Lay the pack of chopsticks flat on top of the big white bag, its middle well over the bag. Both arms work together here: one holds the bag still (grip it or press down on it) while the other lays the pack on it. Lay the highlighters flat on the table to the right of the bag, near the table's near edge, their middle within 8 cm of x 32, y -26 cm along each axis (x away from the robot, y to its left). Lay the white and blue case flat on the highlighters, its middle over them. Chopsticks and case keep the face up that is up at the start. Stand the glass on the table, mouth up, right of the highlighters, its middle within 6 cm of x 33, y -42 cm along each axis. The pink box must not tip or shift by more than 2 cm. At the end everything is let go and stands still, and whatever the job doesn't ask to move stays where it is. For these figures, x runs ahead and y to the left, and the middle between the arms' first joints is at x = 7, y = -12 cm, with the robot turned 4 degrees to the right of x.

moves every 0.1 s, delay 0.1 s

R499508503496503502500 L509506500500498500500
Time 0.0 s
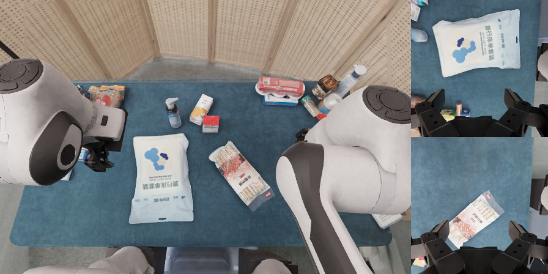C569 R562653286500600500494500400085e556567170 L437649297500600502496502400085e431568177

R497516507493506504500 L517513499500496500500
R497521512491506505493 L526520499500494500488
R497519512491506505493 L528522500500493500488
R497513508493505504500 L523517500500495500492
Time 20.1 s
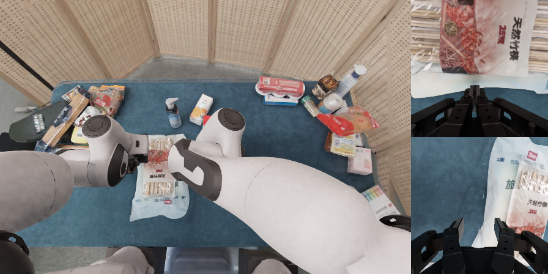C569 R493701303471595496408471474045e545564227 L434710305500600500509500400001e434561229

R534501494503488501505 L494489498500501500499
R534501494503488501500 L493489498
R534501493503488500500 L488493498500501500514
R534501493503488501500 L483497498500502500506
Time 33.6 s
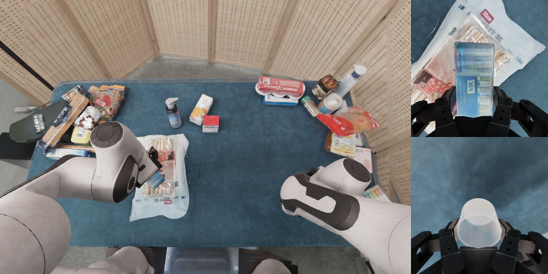C569 R578717264484597481576500435053e565560214 L448698295500600500430500428052e436559207

R500503501 L507500500500501500490
R500504501 L508500501500502500490
R500504501 L509499501
R500504501 L508499501500501500490
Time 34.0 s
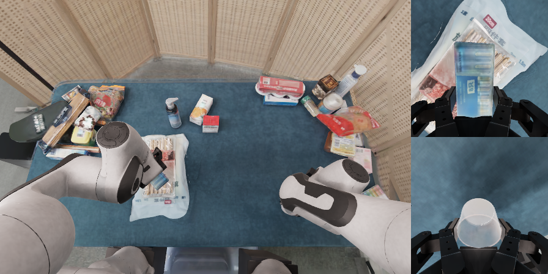C569 R578718264483597481576500435053e565560216 L451698294500600500429500430052e436559207

R501503501 L508500500499501500490
R501504501 L508500500499501499490
R501503501 L504500501
R500501501
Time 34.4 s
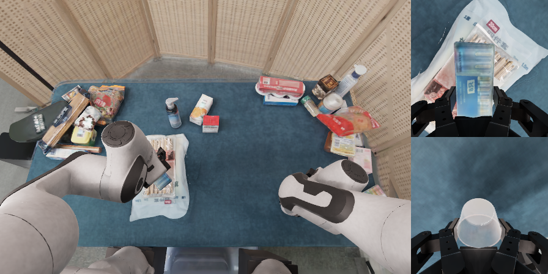C569 R578719264483597481576500435053e565561218 L454698294500600500428500431052e437559207

hold
hold
hold
R500500501499499500526
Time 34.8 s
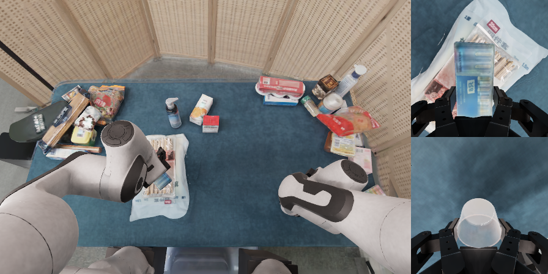C569 R578719264484597481576500435053e565561218 L454698294500600500428500431052e436559207

R500500501499499500526
R501501501500500500526
R501501499500500500520
R500501499500500500511
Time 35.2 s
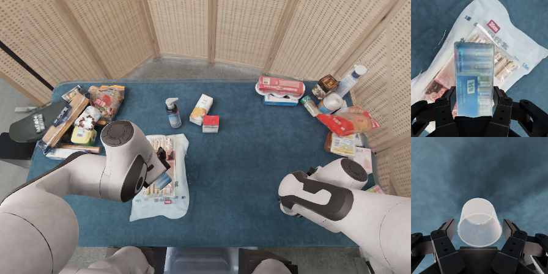C569 R578719264483597480577500436072e565561219 L454698295500600500428500431052e437559207

hold
hold
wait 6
R500490500
R500479500
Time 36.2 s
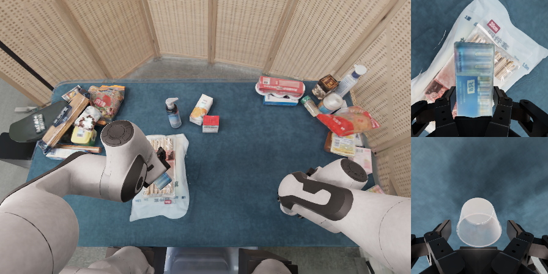C569 R578719264484597480577500436079e565561217 L454698295500600500428500431051e437559207

R501467499
R501464498
R510474498500501499500
R518483499500502499500
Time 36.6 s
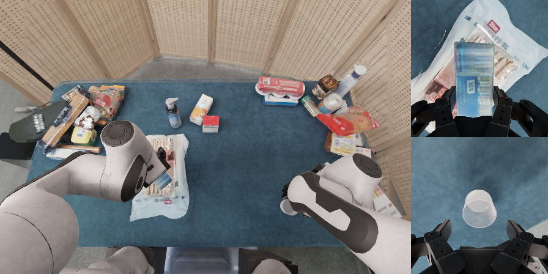C569 R579707265483597481576500435079e565559202 L454698295500600500428500431051e437559207

R530495498501503498500
R534499499501504498500
R533502499501504498500
R533502501501503498500
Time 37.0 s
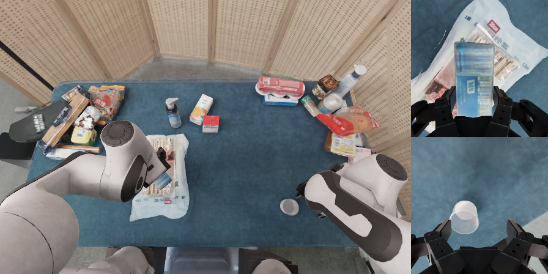C569 R590704265485597483572500431079e565560199 L454698295500600500428500431051e437559207

R534501501502503497500
R536501499502504497500
R523501499
R523501500501502499500
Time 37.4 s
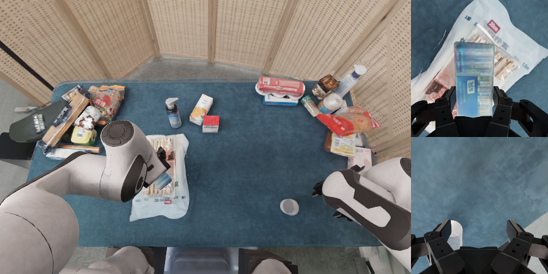C569 R604705265487598487568499427079e567560204 L454698295500600500428500431051e437559207

R529502501501503498500
R538502500502504498500
R524501500
R521501501501503499500
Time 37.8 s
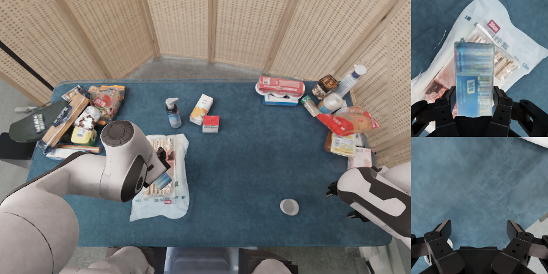C569 R616705266489599489565499424079e570560209 L454698295500600500428500431051e437559207

R528501501501504498500
R538502500502504498500
R524501500
R521501501501503499500
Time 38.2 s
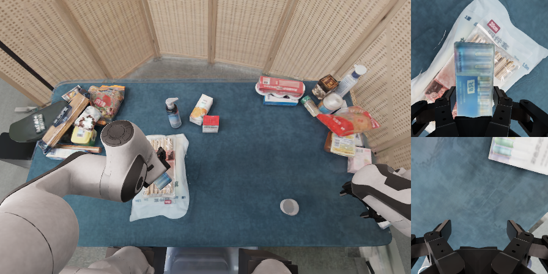C569 R628706266491599492560499420079e573561215 L454698295500600500428500431051e437559207

R528501501501504498500
R538501500502504497500
R524501499501503499500
R521501500501503499505
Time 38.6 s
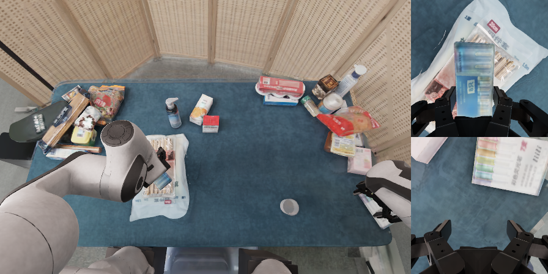C569 R640706267494600494556498417079e576563221 L454698295500600500428500431051e437559207

R528501501502504498505
R539501500502504498500
R524501500
R521500502501502499500
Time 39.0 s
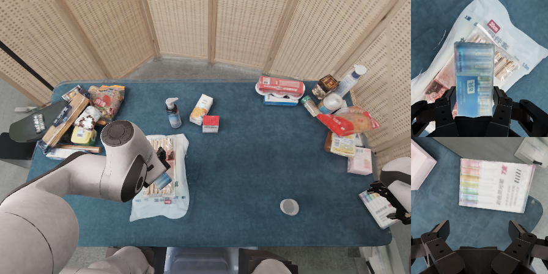C569 R652707267496600497551499414084e579565227 L454698295500600500428500431051e437559207

R526500502502504498500
R532502499502504498500
R517502500
R509504502501501500500
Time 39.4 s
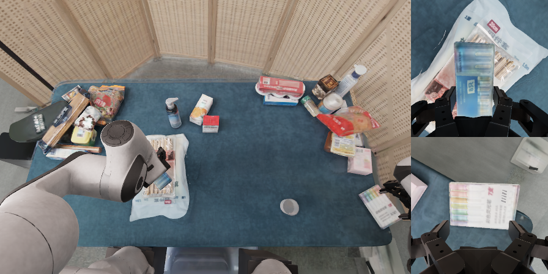C569 R663708267499600499547499412084e583568232 L454698295500600500428500431051e437559207

R511506501501502499500
R516508499
R512507500500501499500
R505505502
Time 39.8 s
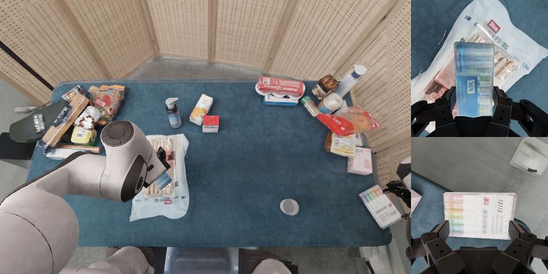C569 R667710268500600499545499411084e586571235 L454698295500600500428500431051e437559207

R503505500
R502507499
R502507500
R502506500
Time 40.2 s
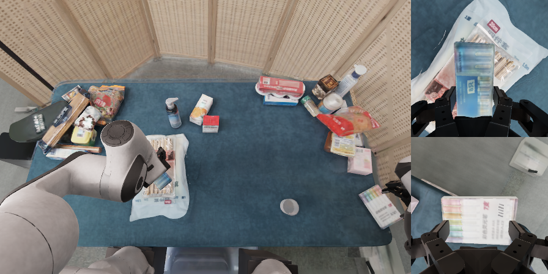C569 R668713268500600499544499410084e587573238 L454698295500600500428500431051e437559207

R502505500
R502503500
hold
hold
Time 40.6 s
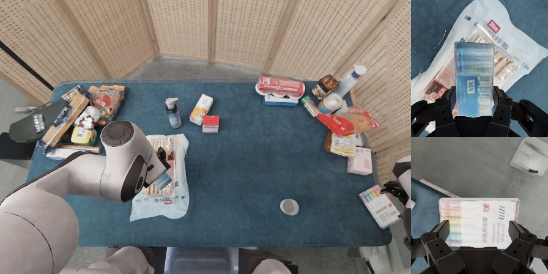C569 R669715268500600499544499410084e589574239 L454698295500600500428500431051e437559207

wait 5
R509502505
R518505510
R528509514
R530511515
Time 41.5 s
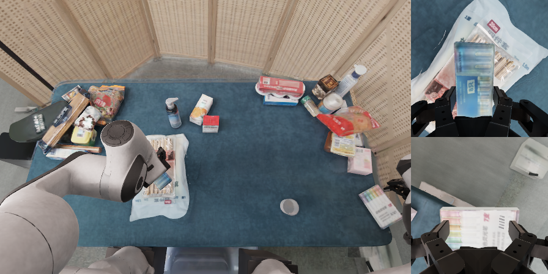C569 R674716271501600500545500410084e591576241 L454698295500600500428500431051e437559207

R521514511
R511517507
R501519502
R500517501
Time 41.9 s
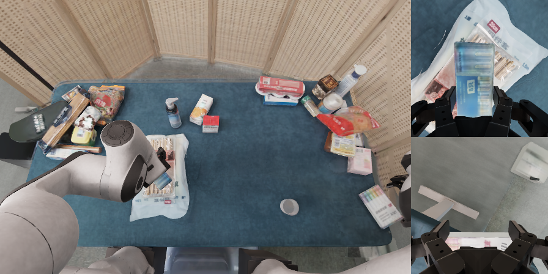C569 R681722274500600500545500410084e597583246 L454698295500600500428500431051e437559207

R495510497
R492503495
R486499491500505500500
R483499488500511500500
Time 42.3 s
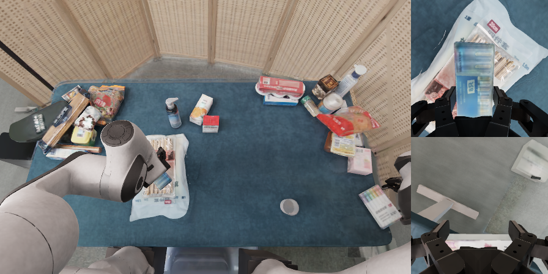C569 R679726273500600500543500410084e598584247 L454698295500600500428500431051e437559207

R480500483500515500500
R478500482500517500500
R472499483500517500500
R468499486500518499500
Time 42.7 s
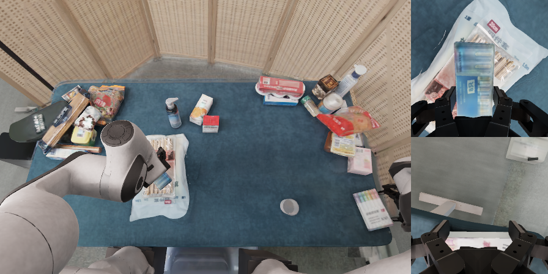C569 R670726266499600500521500402084e594580244 L454698295500600500428500431051e437559207

R479500492499510499500
R479500495499509499500
R474499495500515500500
R473499494500511500500
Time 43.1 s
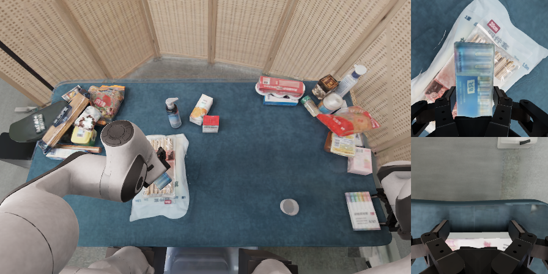C569 R660726263500600500501500400084e589576243 L454698295500600500428500431051e437559207

R473499499500510499500
R472500503500515500500
R472500503499512500500
R472499506499508499500
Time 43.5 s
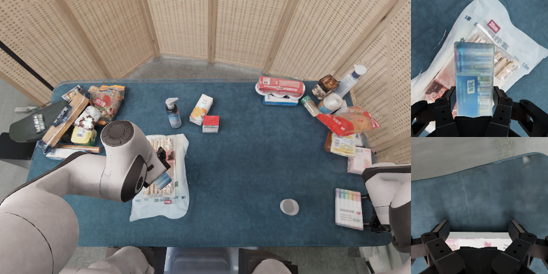C569 R648726262499600500482500402084e584573241 L454698295500600500428500431051e437559207

R473499508500509499500
R471499509500508500500
R470499511500508500500
R471500514500509500500
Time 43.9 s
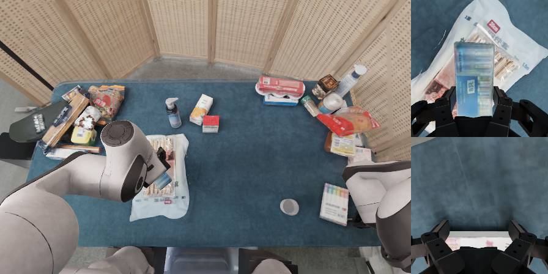C569 R636725266499600500470500405084e578570240 L454698295500600500428500431051e437559207

R472500513500508499500
R472500514500508499500
R472499515500509500500
R474499515500508500500
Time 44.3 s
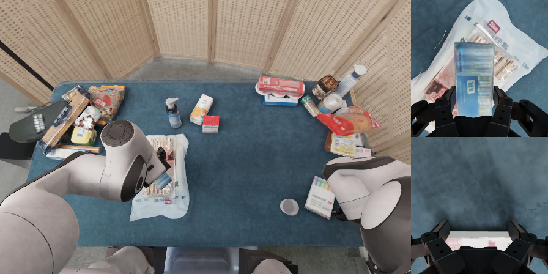C569 R624725272500600500458500409084e573569240 L454698295500600500428500431051e437559207

R475500518500502500500
R476500520500497500500
R477500521500497500500
R476500520499493499500
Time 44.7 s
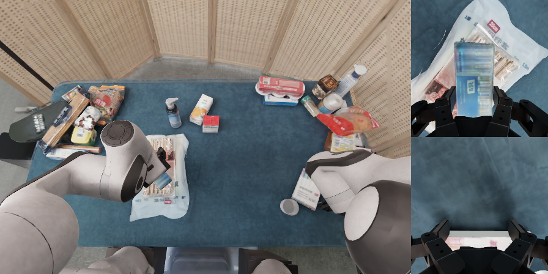C569 R613725280499600500457500410084e568569241 L454698295500600500428500431051e437559207

R475500519499489499500
R476500518500490500500
R475500516500490500500
R473500514500489500500
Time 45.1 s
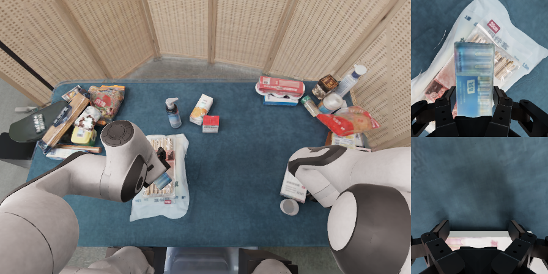C569 R603725287500600500470500404084e563569242 L454698295500600500428500431051e437559207

R472500514500490500500
R471500510500490500500
R470499507500489499500
R470499506500490499500
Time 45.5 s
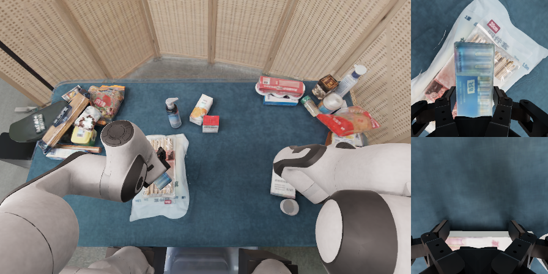C569 R591725293500600500487500401084e560568242 L454698295500600500428500431051e437559207

R469500503500491500500
R469500500500491500500
R470499499500492500500
R468499496500494500500
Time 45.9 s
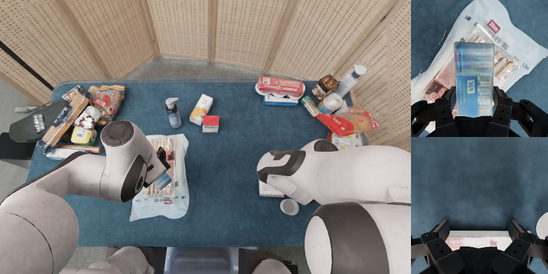C569 R577725294500600500501500400084e556568240 L454698295500600500428500431051e437559207

R469500495500495500500
R471500495501495499500
R469500494500495499500
R468500493500495500500
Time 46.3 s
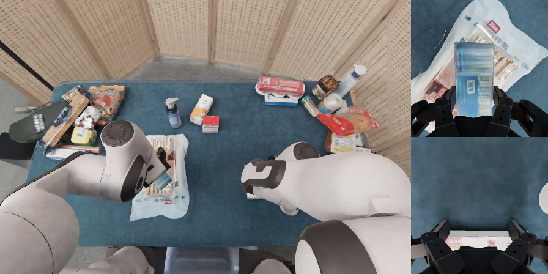C569 R564725292500600500510500400084e552567238 L454698295500600500428500431051e437559207

R470499494500496500500
R471500493500496500500
R472500492500496500500
R474500493500496500500
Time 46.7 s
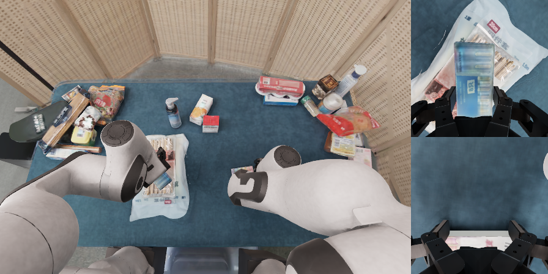C569 R552725289500600499517499401084e549566236 L454698295500600500428500431051e437559207

R484499496
R489500497500499499500
R489500496501498500500
R487500495
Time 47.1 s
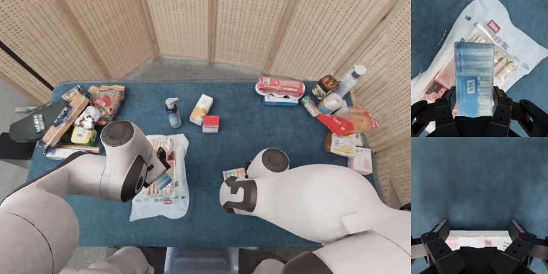C569 R544725287500600500521500402084e547566234 L454698295500600500428500431051e437559207

R490500496500499500500
R493499498
R494499498500499500500
R494500498
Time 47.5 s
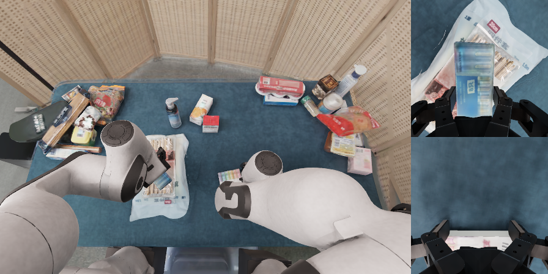C569 R540725286500600500522500403084e545566233 L454698295500600500428500431051e437559207

R494500498500499500500
R492500498
R495500498500499500500
R498500499
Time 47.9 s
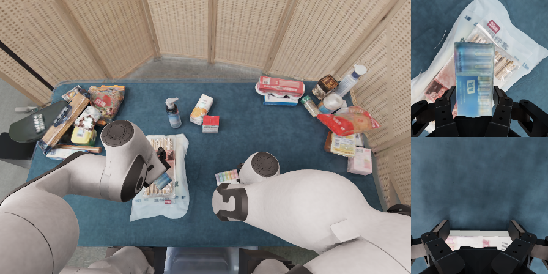C569 R538725285500600500524500403084e545566233 L454698295500600500428500431051e437559207

hold
hold
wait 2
R506497506
R512494513
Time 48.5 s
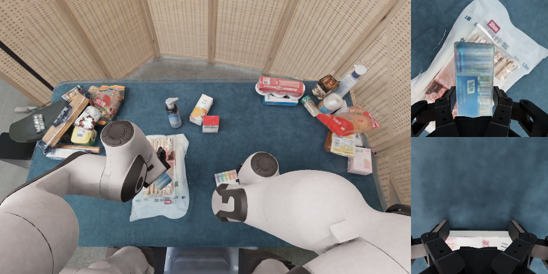C569 R538725285500600500524500403084e545565232 L454698295500600500428500431051e437559207

R515484519
R514476520
R507481511
R510483509 L507500499500502500490
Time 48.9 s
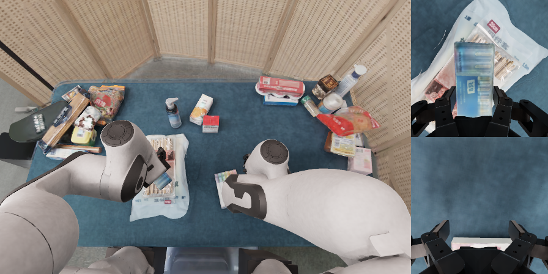C569 R543718293499600501524501403084e551563229 L454698295500600500428500431051e437559207

R514482513 L514501498500503500490
R519473518 L518501497500503500490
R524475510 L525501496500505500490
R528481502 L531501495500507500490
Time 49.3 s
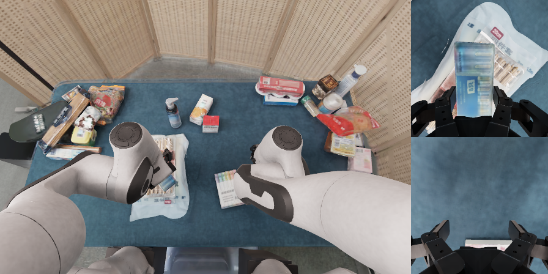C569 R550709298499600500524501403084e558561222 L459698294500600500424500435051e437559208

R528485500 L535502494500507500490
R529486498 L532502495500506500490
R530488495 L532501495500506500490
R533488493 L534501494500507500490
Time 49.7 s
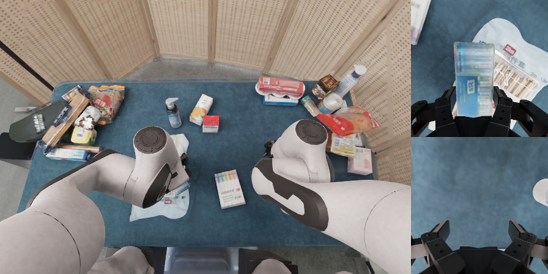C569 R562703298500600500524500403084e564560214 L473699291500600500418500443051e439559210

R522492495 L523501496500504500490
R520492496 L522502497500504500490
R525491495 L528501496500506500490
R535487494 L538501494500507500490
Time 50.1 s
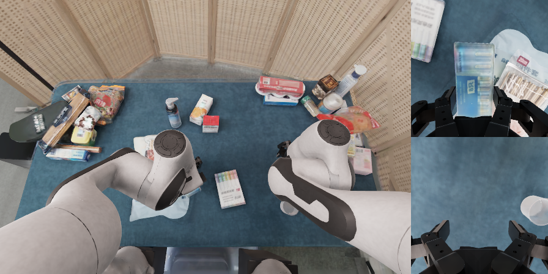C569 R572699296500600500524500403084e568560208 L484699289500600500413500450051e441559213

R522490496 L522501497500504500490
R514494497 L518501498500504500490
R516495497 L526502496500507501490
R525491496 L539502493500508501490
